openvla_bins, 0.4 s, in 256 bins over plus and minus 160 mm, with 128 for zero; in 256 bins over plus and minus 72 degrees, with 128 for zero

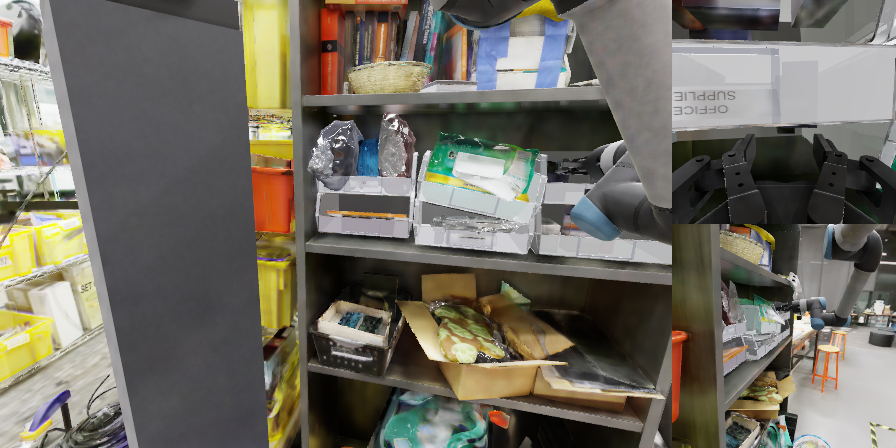R 561 -127 755, 19 -7 98, -98 -6 18, 52. Camera -96, 0 -96 -26

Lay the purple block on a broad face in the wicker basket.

125 128 127 130 124 127 157
